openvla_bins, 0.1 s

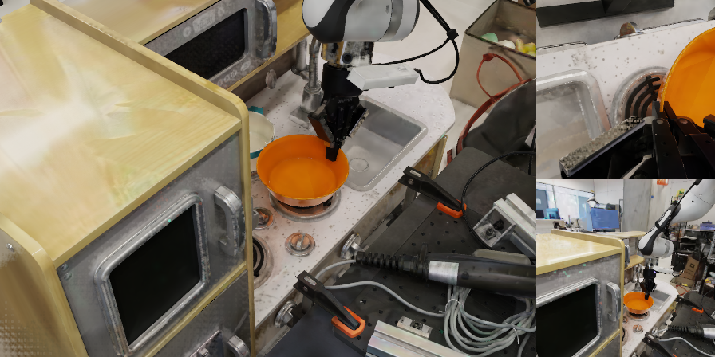R 117 -45 1201, -9 93 36, -76 17 -63, 4. Camera 991, 0 -70 -71

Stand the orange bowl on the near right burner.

131 126 132 128 128 128 1
